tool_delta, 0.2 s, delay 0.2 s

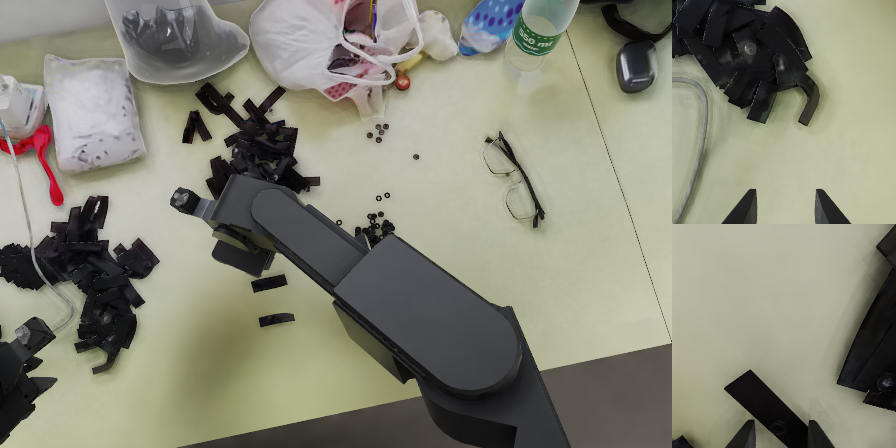R -99 911 224, 1 100 0, 39 0 92, 23. L -341 831 51, 27 93 25, 66 1 -75, 26. Camera 926, 0 96 27, 100 0 0

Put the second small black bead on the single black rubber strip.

R467498452501525496501 L500500500500500500501
